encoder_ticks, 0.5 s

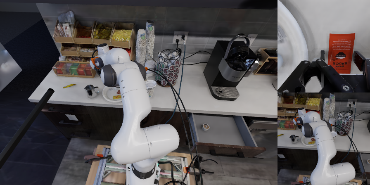R joints 21 63 12 -61 -14 123 88, 677 369 8, 0 0 -100, 81 59 0, 60. Camera -204 2 852, 67 8 -74, 12 -99 0
2292,2760,2181,1354,1894,3448,3046,60

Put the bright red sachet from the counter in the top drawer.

2295,2759,2178,1358,1898,3443,3047,6
